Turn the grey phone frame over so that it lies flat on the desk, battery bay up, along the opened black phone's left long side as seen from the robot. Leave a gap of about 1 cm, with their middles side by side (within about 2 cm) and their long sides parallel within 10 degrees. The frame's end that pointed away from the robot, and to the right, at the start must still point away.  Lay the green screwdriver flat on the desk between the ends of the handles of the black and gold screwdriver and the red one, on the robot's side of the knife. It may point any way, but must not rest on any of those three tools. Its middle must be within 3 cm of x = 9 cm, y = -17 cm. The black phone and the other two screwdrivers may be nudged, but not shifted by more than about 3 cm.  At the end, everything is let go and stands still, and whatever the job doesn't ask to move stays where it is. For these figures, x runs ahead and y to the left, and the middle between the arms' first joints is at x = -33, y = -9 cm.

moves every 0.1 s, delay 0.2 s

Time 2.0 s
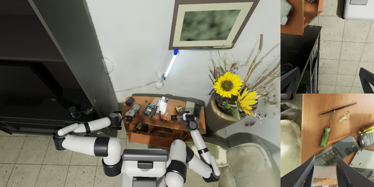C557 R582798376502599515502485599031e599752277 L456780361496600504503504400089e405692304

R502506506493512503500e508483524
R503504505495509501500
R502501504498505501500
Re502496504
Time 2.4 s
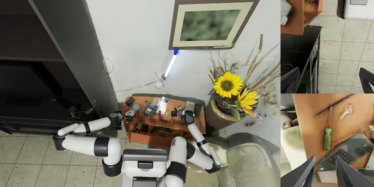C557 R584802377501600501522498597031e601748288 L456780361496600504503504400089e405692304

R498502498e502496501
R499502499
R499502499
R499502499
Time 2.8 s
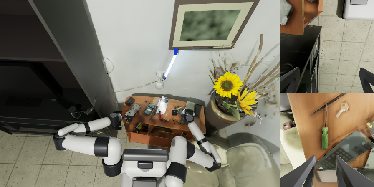C557 R584802378501600501524499597031e602746290 L456780361496600504503504400089e405692304

R498501499
hold
hold
hold
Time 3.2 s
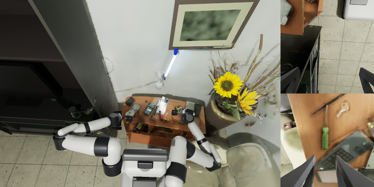C557 R584803378501600500525500597031e602746290 L456780361496600504503504400089e405692304

hold
R499513500
R499525499500501500500
R498529498e499499504
R498524500500501499500e501495506
R501511501
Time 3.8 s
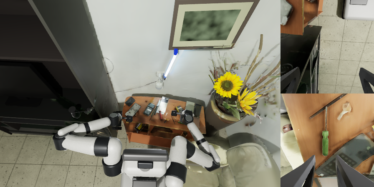C557 R584809378500600500526500596031e601747291 L456780361496600504503504400089e405692304

R504498505
R502496504
R502498501
R501499501
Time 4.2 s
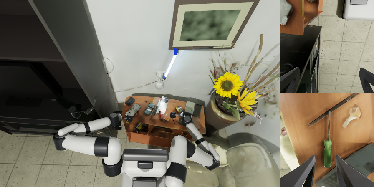C557 R583814377500600499527501596031e601746292 L456780361496600504503504400089e405692304

R502499501
hold
R502504501
R502510501
R501512500
R498511500e501496504
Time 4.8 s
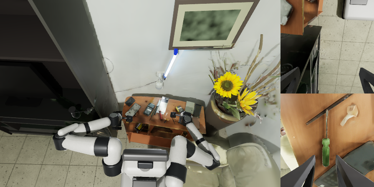C557 R584814378501600500528500596031e601746292 L456780361496600504503504400089e405692304

R497507500e503494504
hold
hold
hold
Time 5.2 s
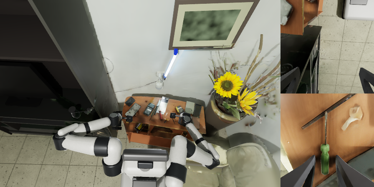C557 R584817378501600500527500596031e601746293 L456780361496600504503504400089e405692304

hold
R501500499500500500476
R500500499500500500476
R499500499500500500489
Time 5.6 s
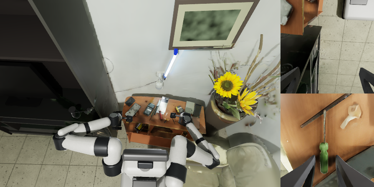C557 R584817378501600500527500596025e601746293 L456780361496600504503504400089e405692304

hold
hold
hold
hold
